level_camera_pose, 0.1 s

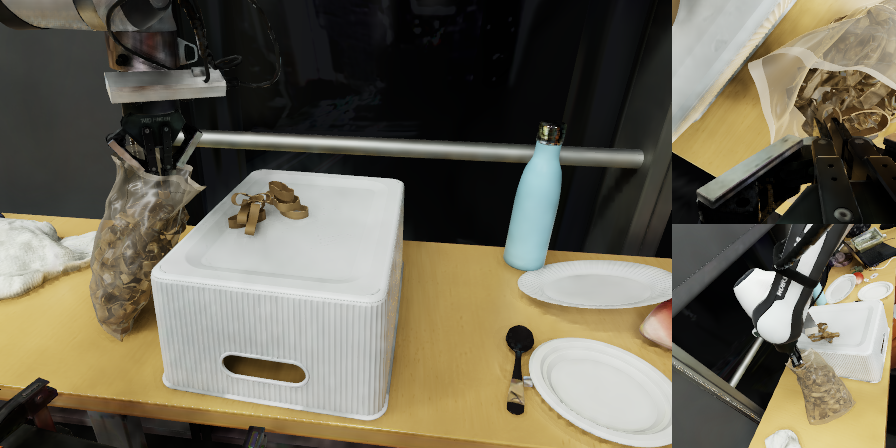R -260 260 644, -4 100 -1, -86 -3 -52, 8. Camera 443, 0 45 89, 100 -1 0
R435565411496600499414497448008

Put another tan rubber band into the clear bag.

R436565412500600500415500448004
